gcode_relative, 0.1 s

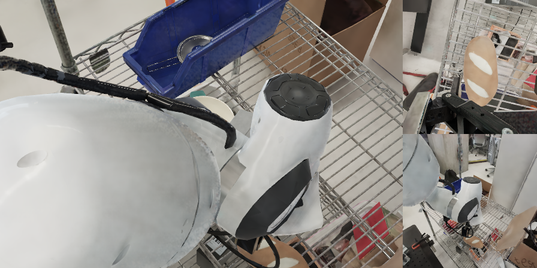R 566 -17 117, 2 0 -100, 93 37 2, 88. Camera 301 -232 892, 29 45 -85, 84 -54 0

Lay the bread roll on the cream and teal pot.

G91 G1 X0.3 Y-4.3 Z-0.1 A0.0 B-0.1 C0.2 S88.4
